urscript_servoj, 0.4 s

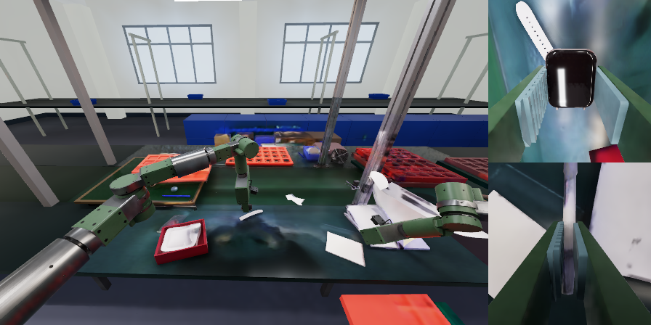R joints 20 29 -32 -120 59 54 59, 538 -441 63, 56 5 -83, 18 -98 6, 8. L joints -3 103 -6 -47 -91 91 33, 654 -5 91, 0 -9 -100, -100 5 0, 35. Torso joints 572. Base. Camera 133 -3 580, 88 1 -48, 1 -100 0
servoj([0.3476, 0.4980, -0.5639, -2.0889, 1.0302, 0.9407, 1.0259]) # right
rq_move(232) # right
servoj([-0.0476, 1.8011, -0.1000, -0.8146, -1.5931, 1.5893, 0.5682]) # left
rq_move(152) # left
set_torso([0.572])
set_base([0.000, 0.000, 0.0000])

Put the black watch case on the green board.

servoj([0.2937, 0.4547, -0.6059, -2.1698, 0.9737, 0.7793, 0.9242]) # right
rq_move(255) # right
servoj([-0.0477, 1.6369, -0.1104, -0.8383, -1.5763, 1.5954, 0.4522]) # left
rq_move(255) # left
set_base([0.000, 0.000, -0.0004])
